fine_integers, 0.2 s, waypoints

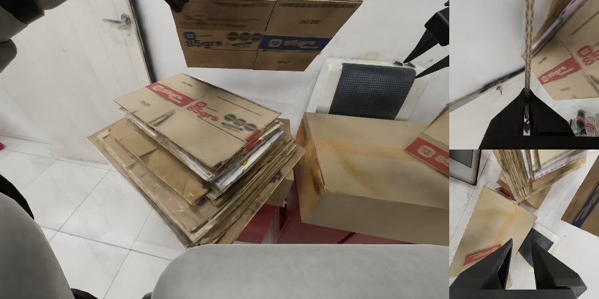R 419 -305 312, 43 17 -89, 82 34 46, 34. L 591 168 378, 66 9 -74, -75 1 -66, 4. Base. Camera 64 60 439, 71 -1 -70, 0 -100 1
41903,-30499,31244,15634,23444,5664,3371,59074,16801,37841,-17927,17429,-5884,411,0,0,0

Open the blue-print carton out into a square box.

41888,-30451,31162,15646,23497,5629,3458,59068,16798,37790,-17988,17560,-5769,0,299,-1976,-252
